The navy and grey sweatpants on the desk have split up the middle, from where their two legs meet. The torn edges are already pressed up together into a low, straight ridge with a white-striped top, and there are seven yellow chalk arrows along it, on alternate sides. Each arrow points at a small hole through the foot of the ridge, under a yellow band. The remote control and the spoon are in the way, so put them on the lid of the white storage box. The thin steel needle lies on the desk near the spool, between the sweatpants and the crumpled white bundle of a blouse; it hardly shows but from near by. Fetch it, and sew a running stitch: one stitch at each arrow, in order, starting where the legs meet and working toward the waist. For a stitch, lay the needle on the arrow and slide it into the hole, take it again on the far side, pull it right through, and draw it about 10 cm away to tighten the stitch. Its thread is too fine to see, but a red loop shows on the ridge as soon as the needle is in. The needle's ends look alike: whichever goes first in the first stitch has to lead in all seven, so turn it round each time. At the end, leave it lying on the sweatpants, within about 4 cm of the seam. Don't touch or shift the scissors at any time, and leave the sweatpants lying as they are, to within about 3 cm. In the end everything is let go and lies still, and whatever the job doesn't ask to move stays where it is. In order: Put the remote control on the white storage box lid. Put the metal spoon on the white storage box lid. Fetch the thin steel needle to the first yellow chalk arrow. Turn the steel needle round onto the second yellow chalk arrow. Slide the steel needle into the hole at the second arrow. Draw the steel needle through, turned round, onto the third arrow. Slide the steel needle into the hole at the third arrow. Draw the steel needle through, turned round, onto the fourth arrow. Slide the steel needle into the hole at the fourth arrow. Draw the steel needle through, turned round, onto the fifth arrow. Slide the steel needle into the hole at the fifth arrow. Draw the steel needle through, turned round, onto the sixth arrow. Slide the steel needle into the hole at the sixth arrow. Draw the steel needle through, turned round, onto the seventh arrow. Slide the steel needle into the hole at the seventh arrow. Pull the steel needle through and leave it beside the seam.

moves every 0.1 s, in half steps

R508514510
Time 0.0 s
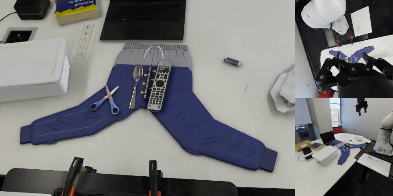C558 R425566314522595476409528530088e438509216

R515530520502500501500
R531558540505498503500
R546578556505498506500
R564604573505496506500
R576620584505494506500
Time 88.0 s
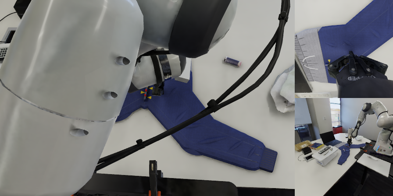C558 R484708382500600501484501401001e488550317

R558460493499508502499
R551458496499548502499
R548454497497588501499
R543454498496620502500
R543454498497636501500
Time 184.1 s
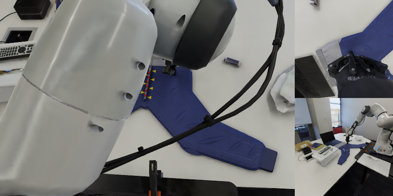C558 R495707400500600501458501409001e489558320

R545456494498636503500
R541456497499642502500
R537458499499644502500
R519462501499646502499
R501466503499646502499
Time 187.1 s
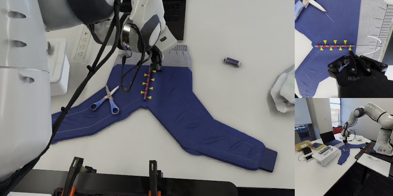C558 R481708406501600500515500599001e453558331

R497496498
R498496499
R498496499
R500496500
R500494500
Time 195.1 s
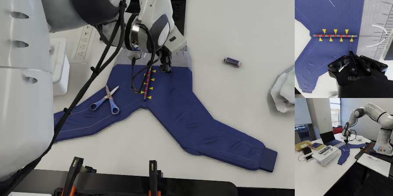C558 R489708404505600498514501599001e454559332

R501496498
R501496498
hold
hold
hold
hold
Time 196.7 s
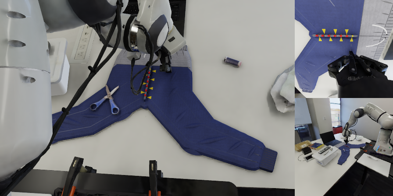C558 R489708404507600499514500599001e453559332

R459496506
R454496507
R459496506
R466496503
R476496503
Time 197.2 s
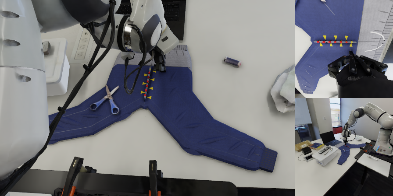C558 R484708405507600499513501599001e451559332

R483496500
R487496501
R487496501
R487496501
R487496501
R487496501
R492496502
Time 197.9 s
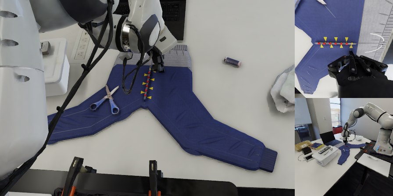C558 R483708405507600498513501599001e450559332

R494496501
R499496502
hold
hold
hold
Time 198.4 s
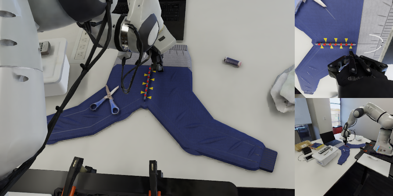C558 R482708405506600499514500599001e450558332

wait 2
R496500499
R490498500
R482498502
R474498502
R469500503
R469500503
R474500502
R481500499
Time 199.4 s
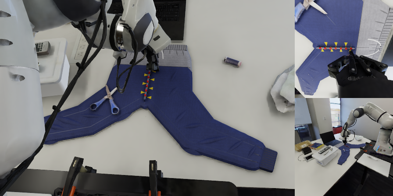C558 R478708406506600499513500599001e448558332

R489500498
R494500498
R496500499500502500514
R496500499500502500512
R496500499500502500509
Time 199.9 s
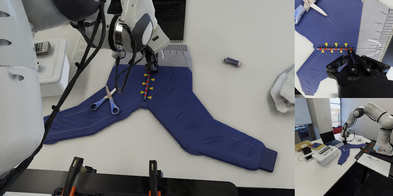C558 R478708406506600499514500599012e447558332

R496500499
hold
hold
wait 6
R503486499
R506470499501500503500
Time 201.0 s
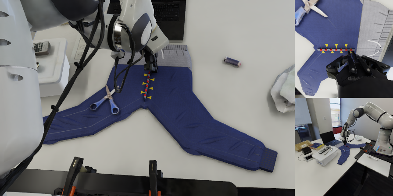C558 R477707406506600499514500599012e447557331

R504460498499500504500
R502454494500500507500
R489462495500498507500
R475474497500498510500
R457488499500496510500
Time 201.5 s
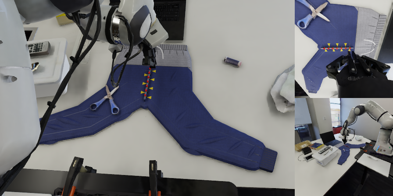C558 R475701406503600499516500599012e447552330

R444498503500496510500
R452508503500496507500
R462514503
R479522503
R491532503
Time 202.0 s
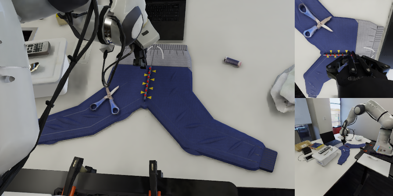C558 R467701406500600499515501599012e446552329

R502536504
R505542506
R508540510
R507536515
R505532521
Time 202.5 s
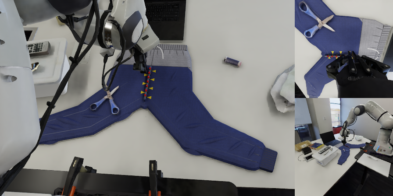C558 R467704404500600497515503599012e446553330

R506528523
R506526526506498499500
R506526526506498499500
R505526528506498499500
R506526526506498499500
R506524526506498499500
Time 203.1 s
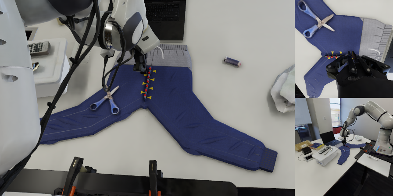C558 R467705404500600497515503599012e446554330

R506524526506498499500
R506522526506498499500
R506522526506498499500
R504520522
R504516515
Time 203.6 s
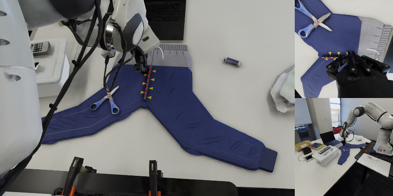C558 R467707406500600499515501599012e446556331

R503510509
R502502504
R501496503
R498496499
R498496496
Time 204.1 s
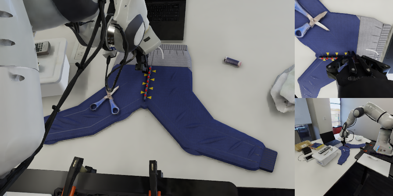C558 R468708408500600500514500599012e447558332

R498498496
R499498494
R501498496
R501498496
R501498496
R501498496
R501500496
R501504496
R501504496
R501506496
R501504496
R499504497
R499504497500500500488
R499504497500500500488
R499504497500500500491
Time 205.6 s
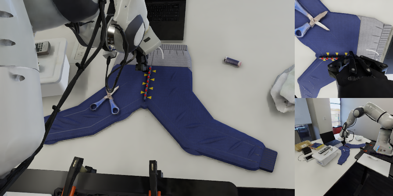C558 R468709407500600499514501599001e447558332

hold
R499496497
R498488496
R494488498
R489488498
R481488499
R473486501
R459486503
R451484505
R441478505
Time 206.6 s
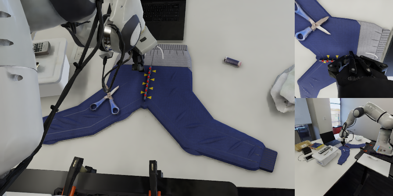C558 R464709408500600500512500599001e445558331

R437472508
R436464509500500500500
R437460510500494500500
R437456508498456499500
R433456505498420499500
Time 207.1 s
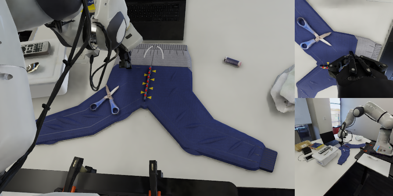C558 R451706411499600501500499600001e440557331

R433456503497392498500
R435458499497382498500
R457462488497388498500
R480466476497398498499
R518474456497416498499
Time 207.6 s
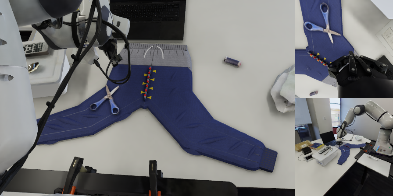C558 R441703411499600500437499578001e442554330

R545480441497428498499
R563482429499434497499
R569484424501434498499
R569482421501434498499
R564480420501434498499
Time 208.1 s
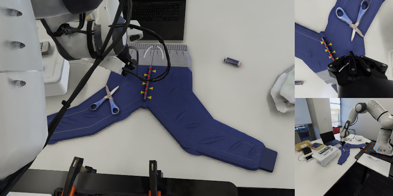C558 R452704400500600499410500545001e452549328

R562482424501436498499
R557484427503436499499
R547496445503454499499
R539506461503472499499
R524508480501486498499
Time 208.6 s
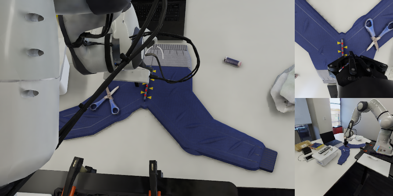C558 R462705389499600499401499517001e461546326

R511510491501492498499
R503510499
R501510503
R502510504
R504508505
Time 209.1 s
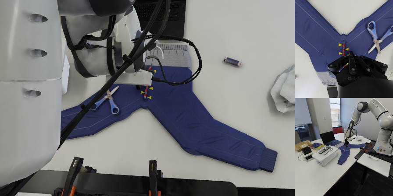C558 R463707388499600498401499515001e462547326

R504504508
R504502508
R504502508
R504502508
R505502506
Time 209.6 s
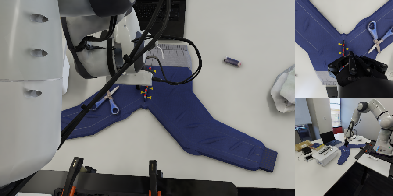C558 R463707388499600499401499513001e462547326

R505502503
R505502503
R505502503
hold
hold
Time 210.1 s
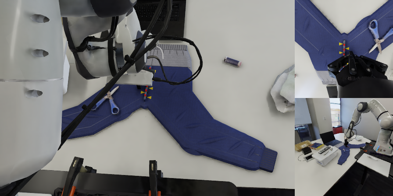C558 R463707389500600500401500514001e462548326

hold
hold
hold
R498498499500500500514
R498498499500500500508
R498480499500500500518
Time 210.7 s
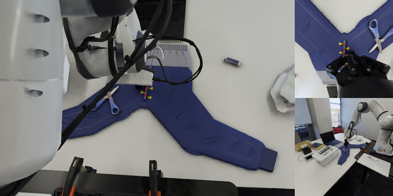C558 R463708389500600500401500514011e462547326

R498462499500500500509
R499436502500500500525
R499412502500500500517
R499388504497500501538
R497372505494500501530
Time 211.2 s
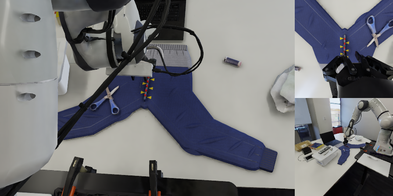C558 R465699394501600502401501514043e461543324

R497368505494500501540
R497370505493500503531
R496394495495502504531
R493418488495502504522
R492448480495500504513
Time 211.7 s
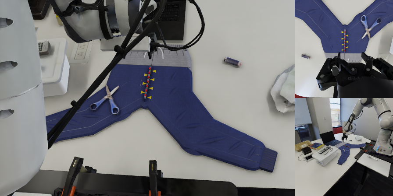C558 R466680400502600502401502514085e461532317

R489470473494500505505
R486482471494500505500
R486486471494500505500
R488486472494500505500
R488486475495500507500
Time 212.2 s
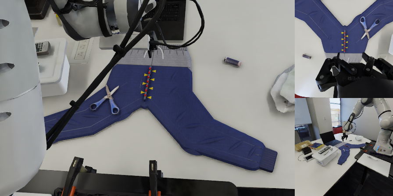C558 R465679398502600501401502514087e461531316

R490484479497500505500
R494486484
R497490491
R498496496
hold
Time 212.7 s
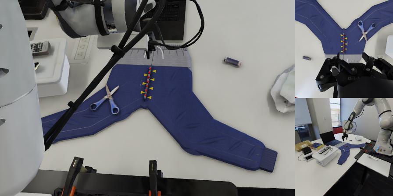C558 R464677396500600500401500514087e461529314

R501504503
R501504503
R502504504
R502504504
R502504504
R502504504
R502504504
R499504504
R499504504
R499504504
R499504504
R499504504
R499504504
R501504506
R501502506
R501500506
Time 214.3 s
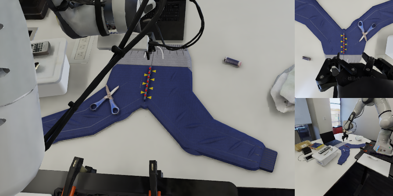C558 R464677395500600500401500514087e461529315

R501500506
hold
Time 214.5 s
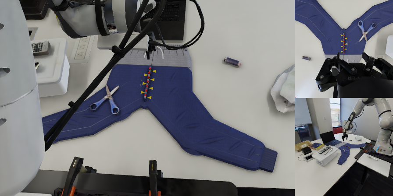C558 R464677396500600500401500514087e461529315

done
